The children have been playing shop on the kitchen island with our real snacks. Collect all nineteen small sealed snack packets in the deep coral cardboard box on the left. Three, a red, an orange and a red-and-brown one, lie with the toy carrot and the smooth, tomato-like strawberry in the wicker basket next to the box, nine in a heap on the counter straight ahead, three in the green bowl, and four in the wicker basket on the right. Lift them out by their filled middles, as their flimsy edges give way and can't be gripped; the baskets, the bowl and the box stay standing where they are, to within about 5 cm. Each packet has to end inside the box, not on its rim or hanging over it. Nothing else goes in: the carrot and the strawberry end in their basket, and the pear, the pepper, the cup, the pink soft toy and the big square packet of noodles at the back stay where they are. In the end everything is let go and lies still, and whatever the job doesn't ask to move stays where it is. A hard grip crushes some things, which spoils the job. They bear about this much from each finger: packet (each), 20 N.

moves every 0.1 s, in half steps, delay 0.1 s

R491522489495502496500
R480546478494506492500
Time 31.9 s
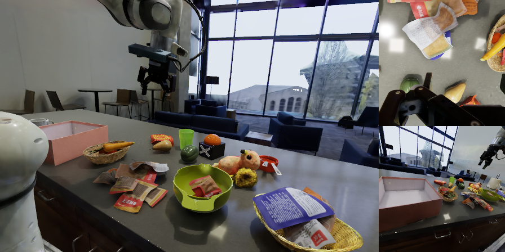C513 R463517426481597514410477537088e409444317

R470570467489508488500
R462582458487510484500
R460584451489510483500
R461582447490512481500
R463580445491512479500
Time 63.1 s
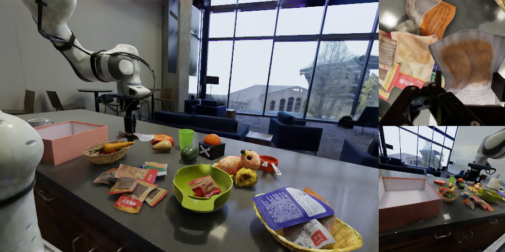C513 R437556432502600500480501598065e404444326

R443482528495482493500
R440486531494480492500
R431486536494478492500
R446492530494482492500
R445496535492480491500
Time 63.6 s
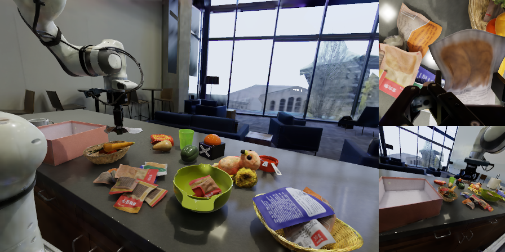C513 R424552438504600500467501595065e403444327

R445500537492480491500
R436500545491476489500
R449502539492482491500
R445504540492482491500
R443506543492482491500
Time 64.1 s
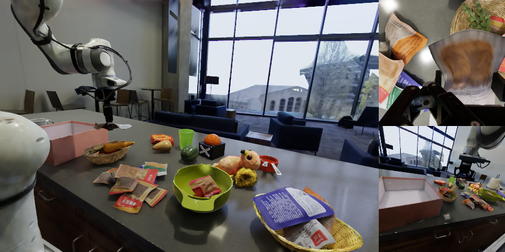C513 R411551444506600499454504589065e403444332

R433506548492478491500
R448506540492484491500
R444508542493484489500
R441508545493482489500
R431506552493480489500
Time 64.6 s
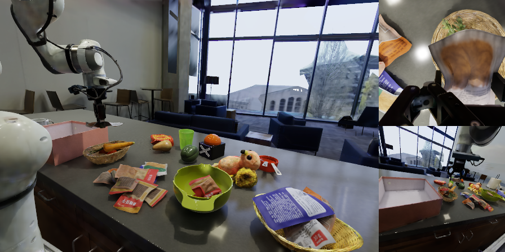C513 R399551451509600497442507581065e405445340

R446506543495486491500
R443506546494486492500
R440506549494484492500
R431506554492480491500
R443506546495484491500
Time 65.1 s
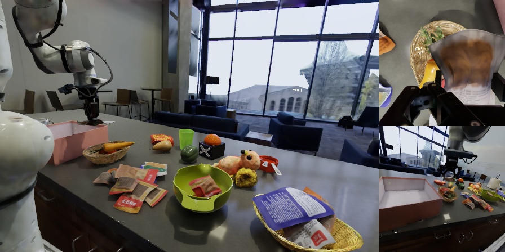C513 R386551457511599496432511572065e406447349

R439508548495484491500
R436508551495482491500
R428506557495480491500
R440506549495486493500
R438506552495486493500
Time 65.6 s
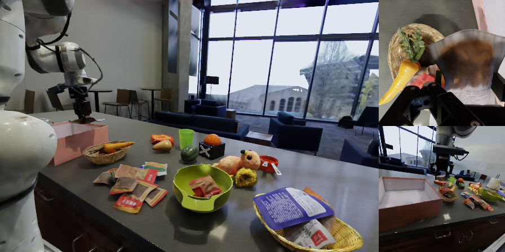C513 R373551464514599495422515561065e405451360

R437506554494484492500
R429506560495480491500
R441506552495484493500
R439520554495482493500
R441532555495480493500
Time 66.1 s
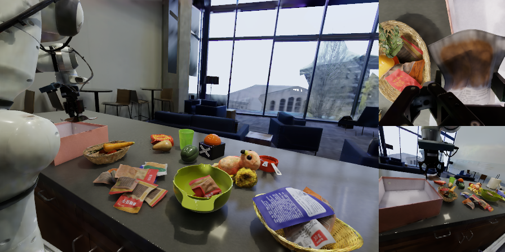C513 R360551470517598493416518552065e403458371

R434542560494476492500
R450536550495482493500
R465556541494480495500
R480572536495480493500
R490588534495476493500
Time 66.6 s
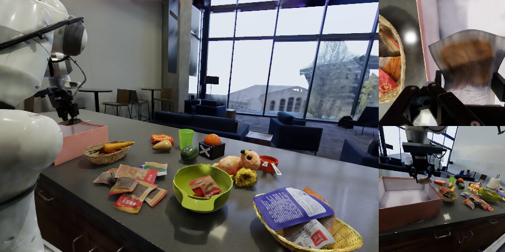C513 R350559476520598491410521539065e399467381

R494572529497482495500
R497578526501488496500
R499576526505494497500
R504576524505496497500
R505574519505498497500
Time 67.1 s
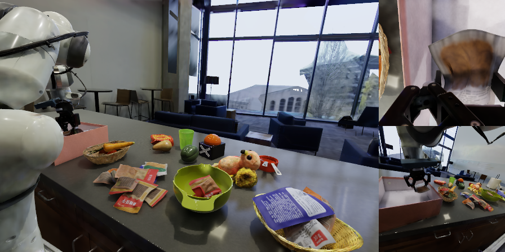C513 R349573477521597489408524532065e397473387

R504554517505498497500
R506546515507498495500
R504538514508500496500
R504534514508500496500
R505534512508500496500
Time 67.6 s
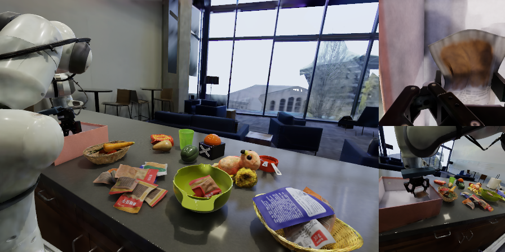C513 R349581478521597489408523531065e397477390

R507532511507500495500
R506532508507500495500
R506532508507500495500
R505530509508500496500
R505526509509500495500
